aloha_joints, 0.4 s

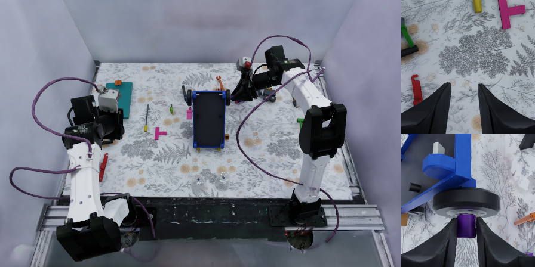R joints 11 114 102 -52 -64 -61, 407 -86 192, 2 91 -41, 100 -2 -1, 17. L joints 13 57 59 -50 16 17, 256 326 202, 69 -12 -71, -17 -99 0, 25. Camera -194 36 937, 50 1 -86, 0 -100 -1
[0.232, 0.996, 1.037, -0.880, 0.288, 0.293, 0.27, 0.193, 1.983, 1.772, -0.910, -1.113, -1.070, 0.18]

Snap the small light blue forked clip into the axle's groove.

[0.232, 0.996, 1.037, -0.880, 0.288, 0.293, 0.27, 0.186, 2.008, 1.777, -0.931, -1.133, -1.106, 0.00]
